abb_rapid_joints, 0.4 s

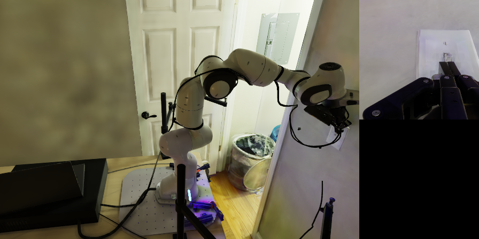R joints -71 7 67 -110 -2 140 -12, -681 66 370, -46 -2 -89, 12 -99 -4, 0. Camera 140 842 954, -11 -85 -52, -99 13 0
MoveAbsJ [-71.3,6.9,66.6,-110.0,-2.4,140.0,-11.7], vmax, fine, tool0;
g_MoveTo 0.0;

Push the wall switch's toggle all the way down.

MoveAbsJ [-72.2,6.0,67.1,-111.6,2.0,141.2,-14.0], vmax, fine, tool0;
